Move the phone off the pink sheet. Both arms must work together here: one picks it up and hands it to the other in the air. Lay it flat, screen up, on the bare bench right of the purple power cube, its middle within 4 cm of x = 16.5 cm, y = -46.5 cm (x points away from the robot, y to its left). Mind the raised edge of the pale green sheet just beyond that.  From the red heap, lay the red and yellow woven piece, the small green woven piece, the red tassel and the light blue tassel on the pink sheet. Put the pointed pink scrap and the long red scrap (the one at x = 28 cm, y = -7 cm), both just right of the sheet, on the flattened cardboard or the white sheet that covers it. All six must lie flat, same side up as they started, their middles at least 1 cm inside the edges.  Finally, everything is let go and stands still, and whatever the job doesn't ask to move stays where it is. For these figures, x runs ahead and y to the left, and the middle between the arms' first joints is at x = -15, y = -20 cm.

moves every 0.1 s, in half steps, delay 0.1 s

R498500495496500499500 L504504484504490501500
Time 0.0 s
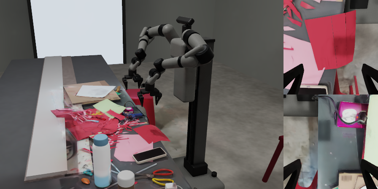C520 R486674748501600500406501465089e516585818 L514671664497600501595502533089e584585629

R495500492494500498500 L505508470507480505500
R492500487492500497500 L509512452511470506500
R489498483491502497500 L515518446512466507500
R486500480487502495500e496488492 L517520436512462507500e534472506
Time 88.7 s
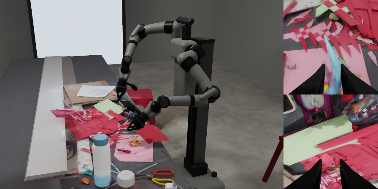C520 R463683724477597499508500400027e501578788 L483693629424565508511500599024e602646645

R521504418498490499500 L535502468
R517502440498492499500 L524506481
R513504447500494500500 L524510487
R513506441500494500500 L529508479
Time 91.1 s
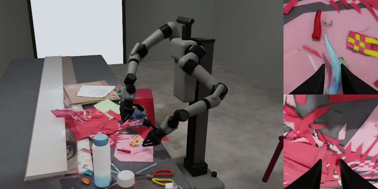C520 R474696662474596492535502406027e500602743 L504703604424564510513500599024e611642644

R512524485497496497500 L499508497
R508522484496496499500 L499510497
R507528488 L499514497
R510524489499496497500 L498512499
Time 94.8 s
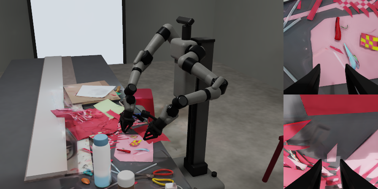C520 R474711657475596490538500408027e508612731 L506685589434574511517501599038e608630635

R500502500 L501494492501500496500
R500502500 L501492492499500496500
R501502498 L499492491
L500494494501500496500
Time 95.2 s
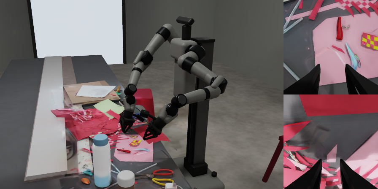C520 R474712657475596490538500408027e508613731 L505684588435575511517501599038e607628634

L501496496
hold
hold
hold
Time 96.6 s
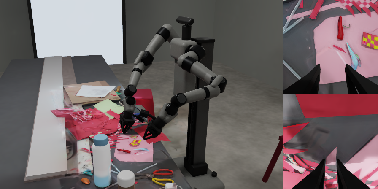C520 R474713656476597490538500408017e509613730 L505683587436576511517500599038e606627633

R502502501500500500495
R502502501500500500495
R500500500500500500495
R500500500500500500495
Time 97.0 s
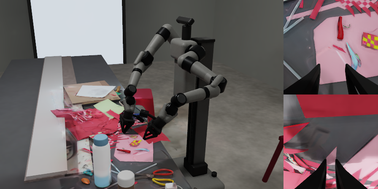C520 R474713656476597490539500408012e509613730 L505683587436576511517500599038e606627633

R502474505500502500508
R502448511500504500500
R492412523501506503500
R477390534502510505500
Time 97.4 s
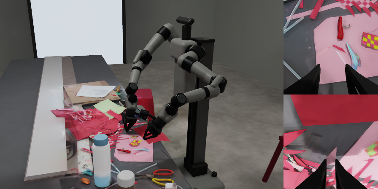C520 R479707656479597489538497407012e505610735 L505683587436576511517500599038e606627633

R476390553502510505500
R476398566502512505500
R472434582504512506500
R469462586504512506500
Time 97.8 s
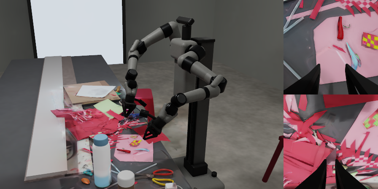C520 R477688665477597489532497405012e498597749 L505683587436576511517500599038e606627633

R475480587503512503500
R478486584504510501500
R476488578501510503500
R475492576499510502500
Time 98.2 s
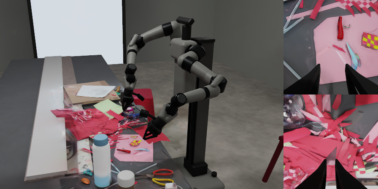C520 R473684680476597493525499403012e496591761 L505683587436576511517500599038e606627633

R485496552502506501500
R483494551501506503500
R485492558499508502500
R483494577500508500500
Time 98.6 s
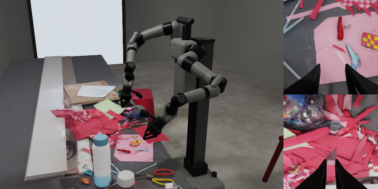C520 R471684691475597494521499402012e496587769 L505683587436576511517500599038e606627633

R479496556501508503500
R483492551501506503500
R491492554499506502500
R485494576499508502500
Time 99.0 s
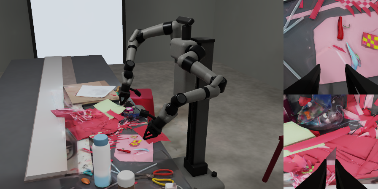C520 R469684703475597495516499401012e497584777 L505683587436576511517500599038e606627633

R479496558501508503500
R482492551501506503500
R486490555499506502500
R483492577501508503500
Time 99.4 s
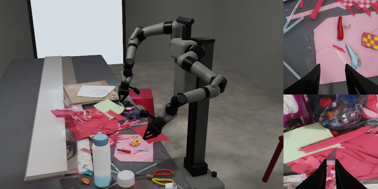C520 R467685714475597496511499401012e499581784 L505683587436576511517500599038e606627633

R483496558502506501500
R487492548502504501500e513492535
R486492555499506502500
R483496577499510502500
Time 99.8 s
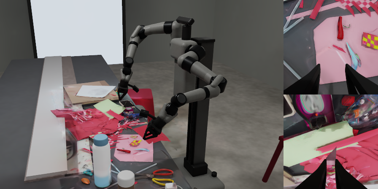C520 R464684726475597498507500400012e502579791 L505683587436576511517500599038e606627633

R487498553500506500500
R492498552502504501500
R487496559500506500500
R484496579502508501500
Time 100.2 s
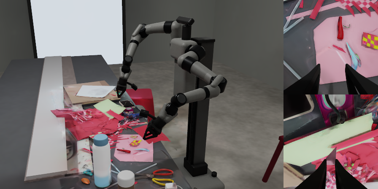C520 R462684736475597498502499400012e505577797 L505683587436576511517500599038e606627633

R486494555501506503500
R483492553501506503500
R481492563501506503500
R479494580501508503500
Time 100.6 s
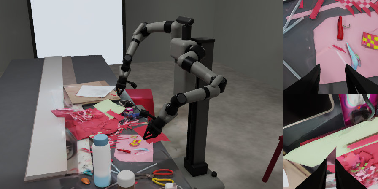C520 R461685747476597499499499400012e509576802 L505683587436576511517500599038e606627633

R481494559501508503500
R485494554502506501500
R484494560502506501500
R480494578501510503500
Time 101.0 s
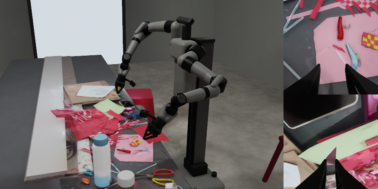C520 R458685758476597500494499400012e512574806 L505683587436576511517500599038e606627633

R483494560501508503500
R486494555501506503500
R486496561502506501500
R482498579502508501500
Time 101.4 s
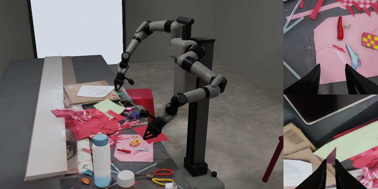C520 R456684769475597501490499401012e515573809 L505683587436576511517500599038e606627633

R485498558502506501500
R490510550502506501500
R490524556500508500500
R490528558500508500500
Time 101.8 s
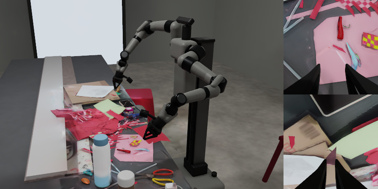C520 R452685780474596503485499401012e516573811 L505683587436576511517500599038e606627633

R490538552503508499500
R492546540501508498500
R494538528
R494532511500502500500
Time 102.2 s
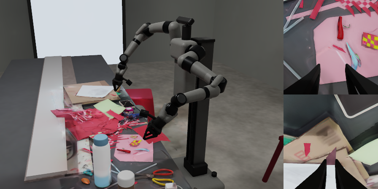C520 R452693791476597506479501402012e514578811 L505683587436576511517500599038e606627633

R487528506499502502500
R488532510501504503500
R495522507
R495516502
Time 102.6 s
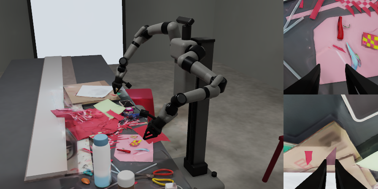C520 R451699794476597507477501403012e512582810 L505683587436576511517500599038e606627633

R490512503499502502500
R492514505
R495512502
R494510500
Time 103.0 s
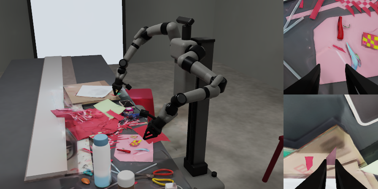C520 R451703794477597507476501403012e511584809 L505683587436576511517500599038e606627633

R491508501
R491508501499502502500
R493508502
R494504500
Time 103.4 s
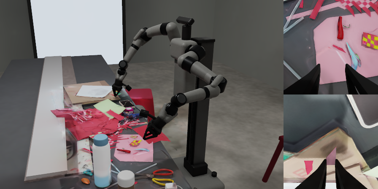C520 R450705795476597507475501403012e510586809 L505683587436576511517500599038e606627633

R494502500
R492498499
R492496499
R494496500
